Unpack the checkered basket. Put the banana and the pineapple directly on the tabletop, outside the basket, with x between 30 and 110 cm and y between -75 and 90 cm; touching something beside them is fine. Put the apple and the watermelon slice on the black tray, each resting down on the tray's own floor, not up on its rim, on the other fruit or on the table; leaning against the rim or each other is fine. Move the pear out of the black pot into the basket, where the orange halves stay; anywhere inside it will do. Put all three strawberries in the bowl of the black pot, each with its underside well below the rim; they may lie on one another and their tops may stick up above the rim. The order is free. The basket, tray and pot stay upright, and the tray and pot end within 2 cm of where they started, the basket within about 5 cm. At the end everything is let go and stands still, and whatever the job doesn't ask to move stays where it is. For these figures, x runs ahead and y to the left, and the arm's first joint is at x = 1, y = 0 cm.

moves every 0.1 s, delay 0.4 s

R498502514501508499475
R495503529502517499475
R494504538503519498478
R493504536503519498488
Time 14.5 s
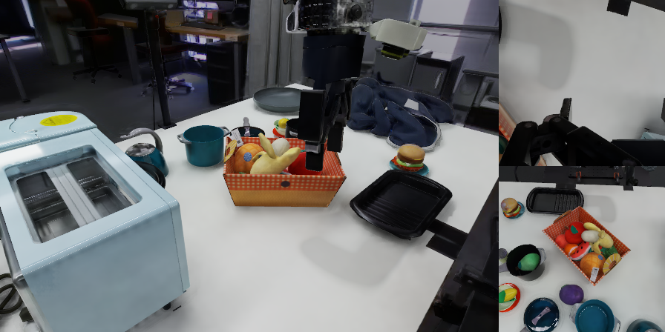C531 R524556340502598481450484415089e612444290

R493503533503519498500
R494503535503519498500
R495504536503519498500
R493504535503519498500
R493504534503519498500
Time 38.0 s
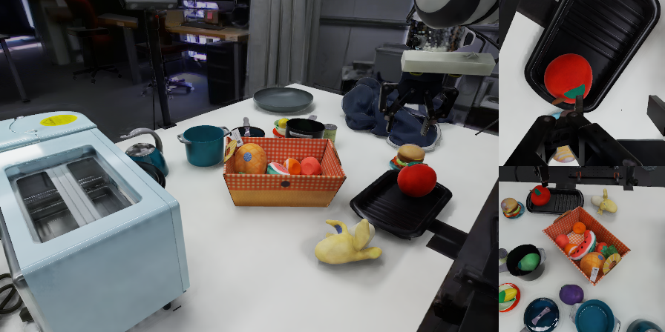C531 R578570400500600500402500522058e613446303

R466505502499496500500
R466504502500496500500
R466504503500496499500
R465504502500495500500
R466505502499495500500
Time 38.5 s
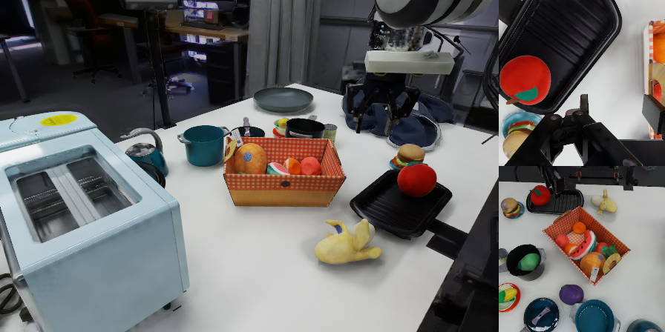C531 R560571400499600500401499513058e606448307

R467504502499495500500
R466504502500496499500
R465504501500495499500
R466506502500495500500
R468506503500495500500
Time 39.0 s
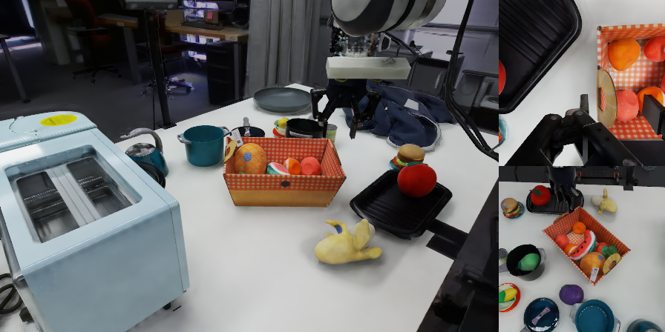C531 R542574401500600500400500503058e597451312

R481503502500497500500
R483504501500497499500
R484504501500496500500
R480506501500496500500
R488504501
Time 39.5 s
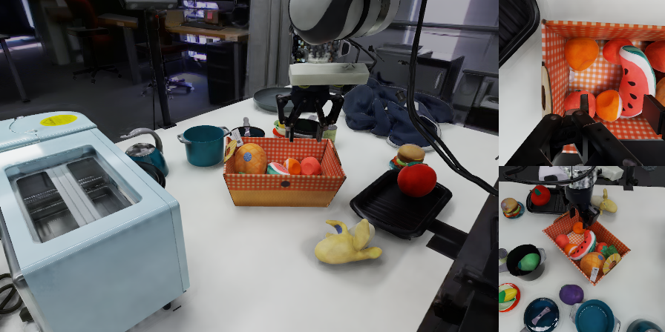C531 R525577402500600500400500495058e589456317

R493503502
R494505501
R493508500
R493507501
R495503500
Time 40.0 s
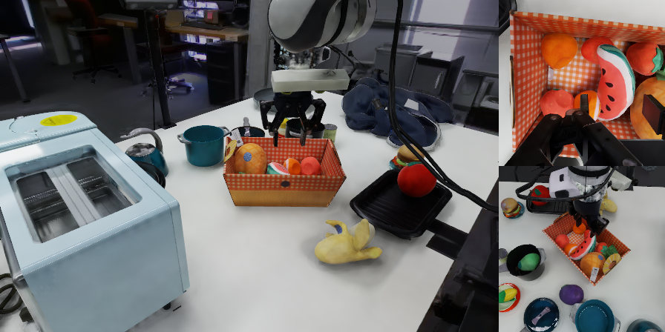C531 R518579402499600500400499490058e585459320

R495503500
R495505500
R495505501
R498502501
hold
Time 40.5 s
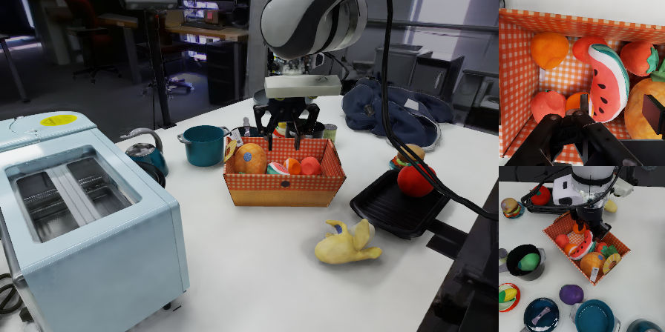C531 R515582402499600500400499490058e583461321

hold
hold
hold
hold
hold
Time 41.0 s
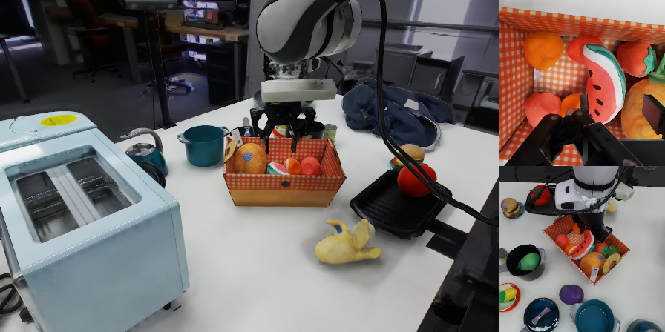C531 R514584402499600500400499490058e581462322

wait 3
R499513500
R499526501
R498524502
R497519502
R497512500
R498517500
R498517501
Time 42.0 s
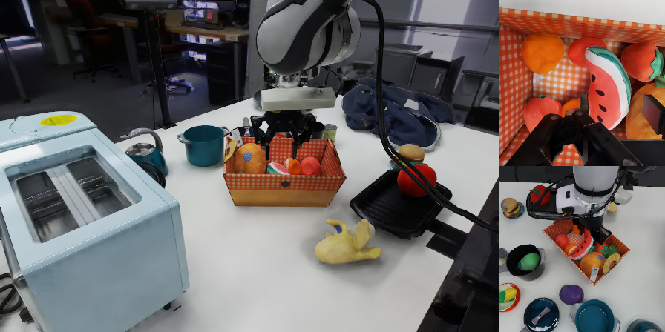C531 R514592402500600500400500491058e580464323

R498512501
R498507501
R499509501
R498509501
R498509501
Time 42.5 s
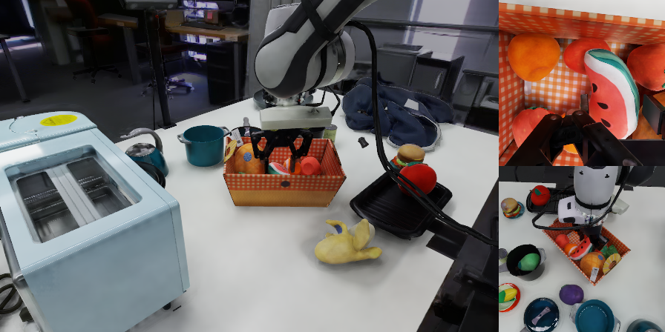C531 R514598402500600500400500491058e577467325

R498508501
R499506501
R499504500499499500460
R498502500499499500460
R498501501500500500460
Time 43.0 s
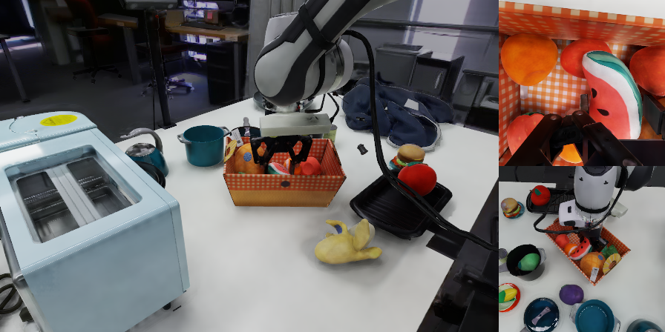C531 R514601402500600500400500491058e576469326

R499502501500500501460
R499502501500500501460
R499502500500500500460
hold
hold
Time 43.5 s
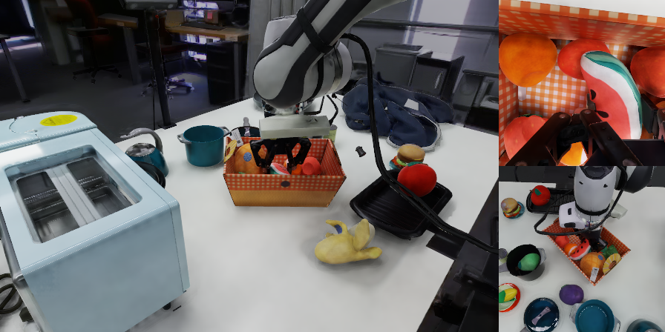C531 R514602402500600500400500490046e575469327

hold
hold
R502482494
R504465487
R507451481
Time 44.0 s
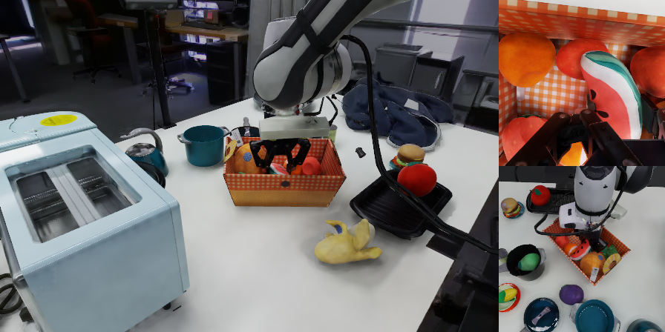C531 R514603402500600500401500490046e577468325

R508454480
R508460483
R507460483
R505474489
R503492495
R501506501
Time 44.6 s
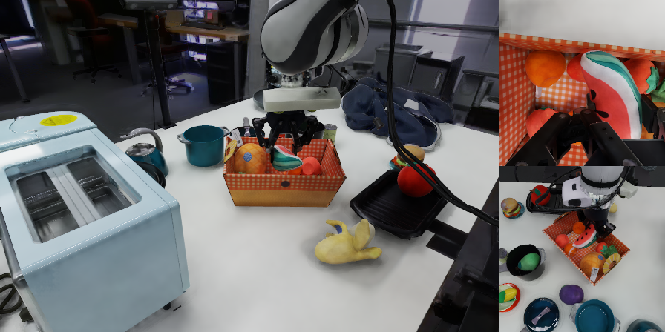C531 R516583395500600500401500490046e583459318

R500503502
R500497500
R501498499
hold
hold
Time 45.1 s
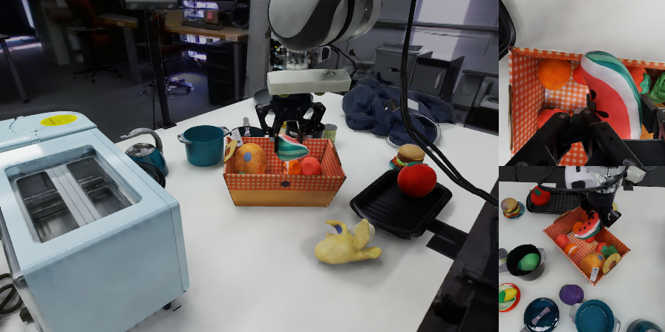C531 R517577393500600500400500490046e587455314

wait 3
R510485498
R520470496501501500490
R531471493502503500490
R533486491504504500490
R533503492505505499490
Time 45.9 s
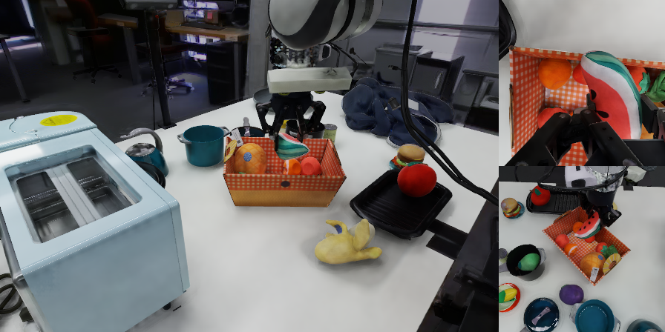C531 R517576392500600500401500490046e590454312

R532503493505505499490
R534499493504504499490
R534501493504503500490
R533504493504503500490
R533505493504504500490
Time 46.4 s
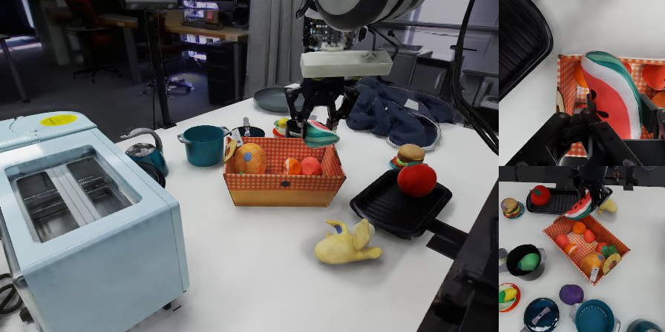C531 R534568389501600507400502497046e602448304

R533505493503504499490
R533505493504503499490
R531509494504504499490
R531512494504504500490
R529518495504504500490
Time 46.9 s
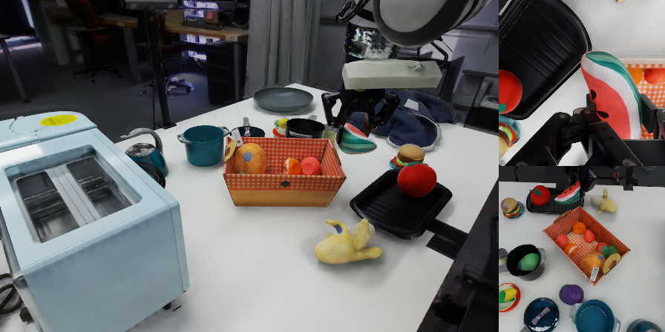C531 R551569385503599512400502503046e613445297

R526520496505504500490
R521525496504504499490
R518527497504503499490
R513531499503503499490
R510533499503503500490
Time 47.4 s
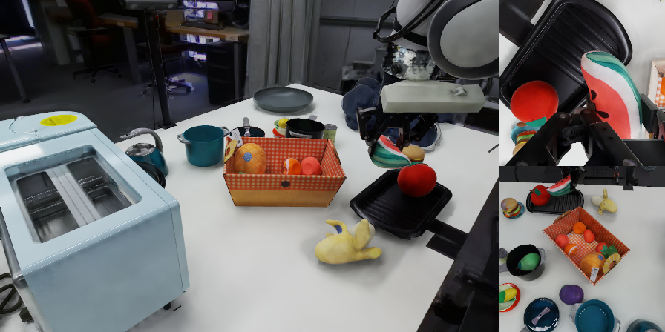C531 R566577382504598519401502510046e618445294

R506531501502502500490
R504526502502502500490
R502520502
R500510502
R500509502
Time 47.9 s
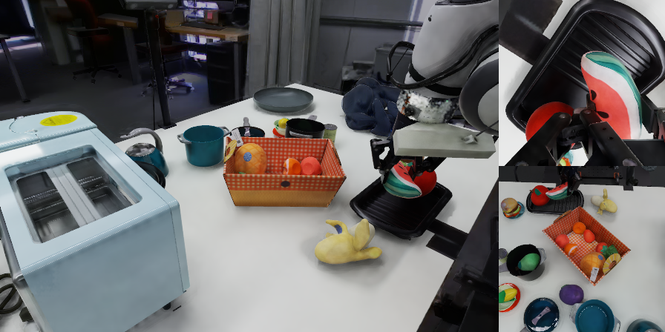C531 R573592380506597523401503515046e613446300

R500510502
R500513502
R500510503501501500490
R500507503
R500507501
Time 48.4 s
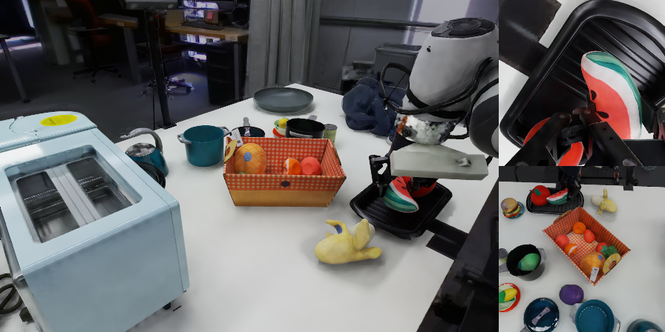C531 R574599380507597524401503516046e608448307

R499508502
R499507502
R500504502
R500502502
R500501502501500500518
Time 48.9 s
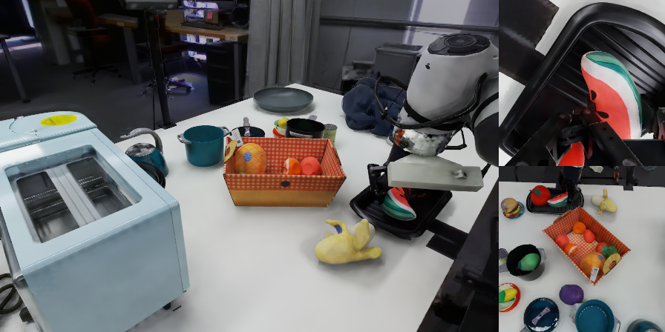C531 R574603380507597524401503517046e606449312

R500501501500500500518
R500501501500500500518
R500501502500500500512
hold
hold
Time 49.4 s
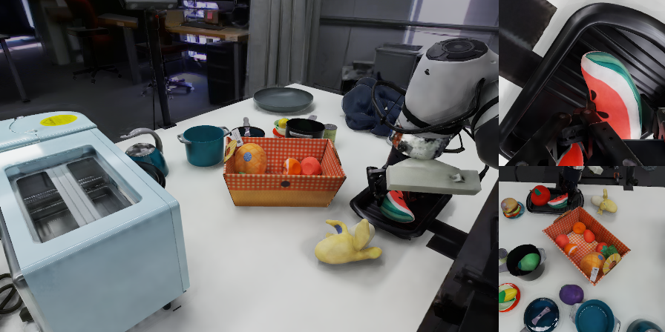C531 R574604380507597525401502517052e605450313

hold
hold
hold
R500476500500499502500
R499452500500497504500
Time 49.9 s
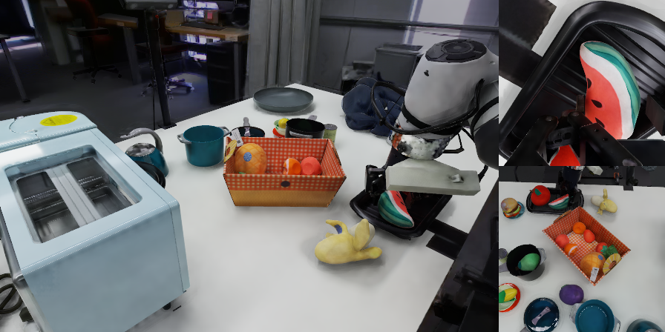C531 R574604381507597525401502517064e607449311

R499436498499495508500
R498441494498493510500
R490448501498492512525
R487447505498492513525
R478462507498493511522
R473478510498494509512
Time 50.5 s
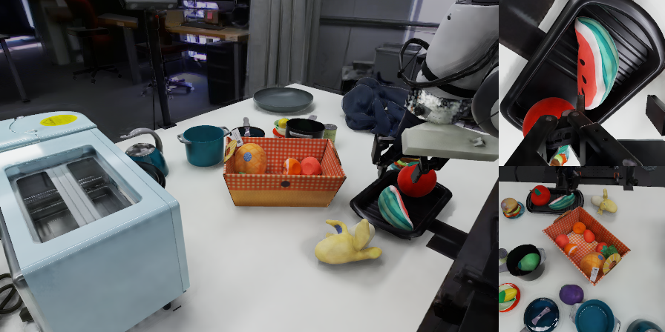C531 R573583382495597526401492510064e619445295

R480495507499497504500
R479502510499497505500
R477505512500496506500
R467506516499496508500
R466507516499496507500
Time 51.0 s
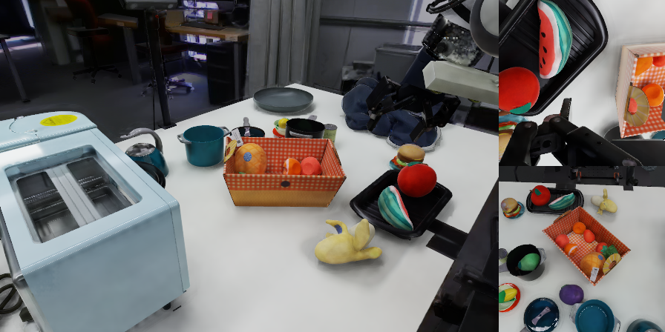C531 R562566386476595522403476500088e630445288

R467505515499495507500
R469505515500495507500
R468506516500496507500
R468506516499496508500
R467506516499495508500
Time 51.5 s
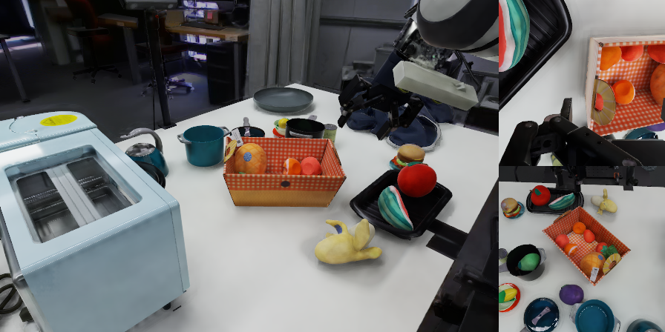C531 R548568393464591520407465493088e620446299

R468504517499495508500
R468505516500495507500
R468505515500495507500
R467507515499496508500
R468510514499496508500
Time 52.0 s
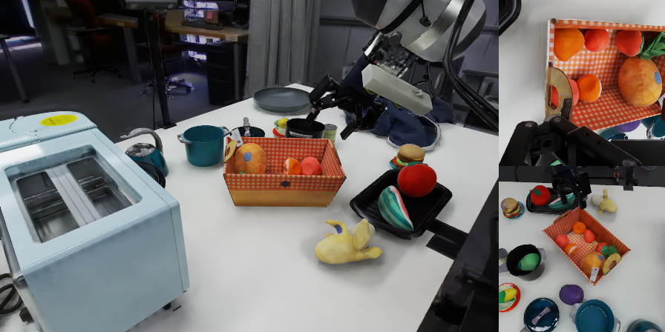C531 R532571401452586516413454486088e600449305

R472513512500497506500
R477513508500498504500
R480510505
R489505503
R492505502
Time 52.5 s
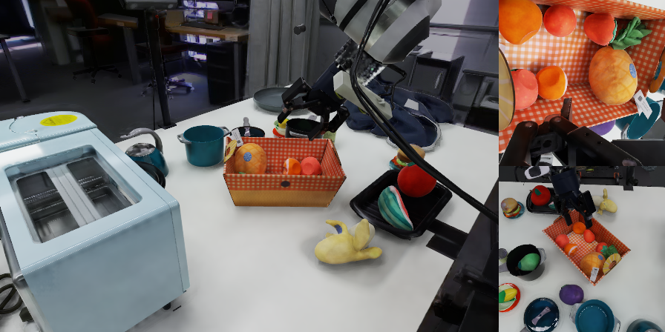C531 R517575408441580512420444481088e583456308

R492506501
R490507502
R492507501
R493505501
R494504501
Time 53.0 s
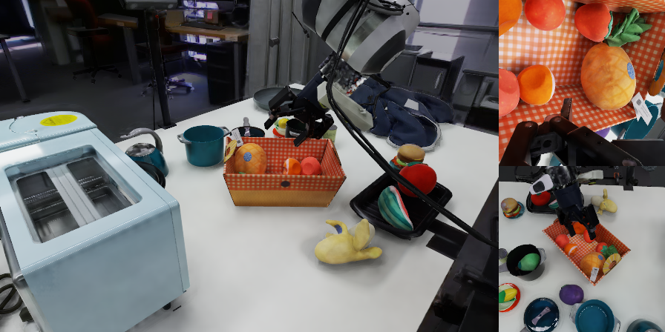C531 R512579410440579511421443480088e576460311

R493505501
R493505500
R495502500
R498500501
hold
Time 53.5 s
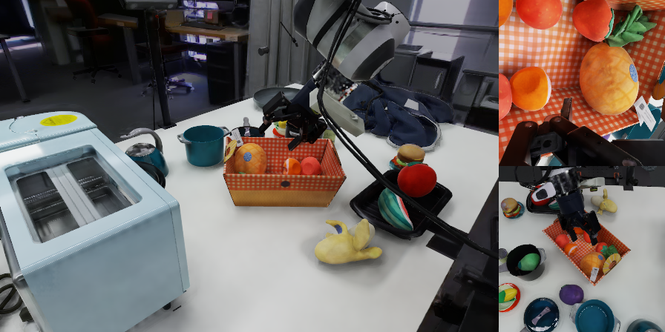C531 R509583410440579511420443480088e573463312

R498499499
R497499499
R498499499
hold
hold
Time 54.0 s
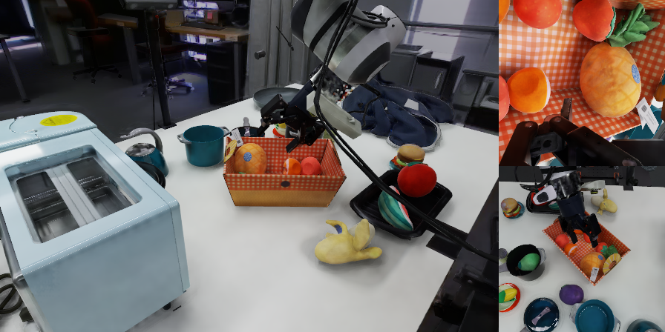C531 R508584411440579511420443480088e572464313

hold
R491510501
R483519502
R485518503
R488516504
R490509503
R488514503
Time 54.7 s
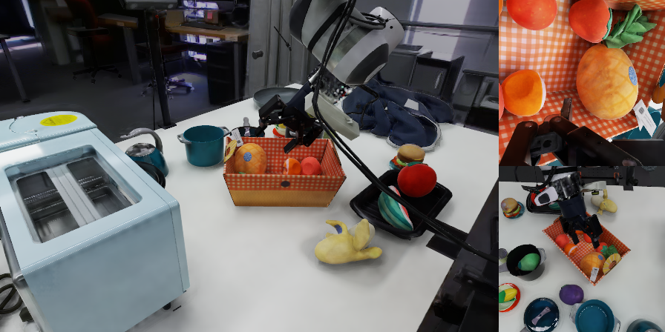C531 R505587410439579511421442480088e570465313

R490514502
R492509503
R495506503
R495506502
R494507501
